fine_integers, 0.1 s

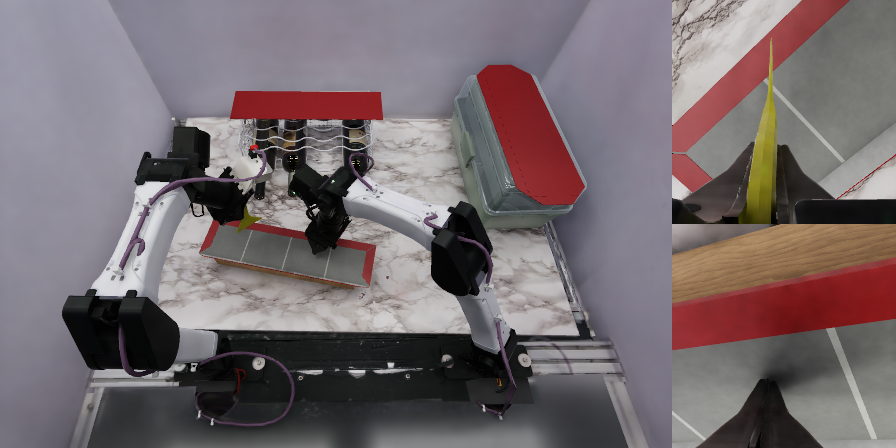R 254 82 82, 8 13 -99, -53 -84 -15, 0. L 298 254 185, 34 -42 -84, -82 -57 -5, 7. Camera -110 43 852, 49 -1 -87, -1 -100 0
25434,8175,8202,-28751,8329,-641,0,29787,25400,18491,24856,-13292,7665,727

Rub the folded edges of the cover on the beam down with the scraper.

24755,7243,7089,-29315,8456,-479,0,25955,26068,18737,24424,-13587,7834,0
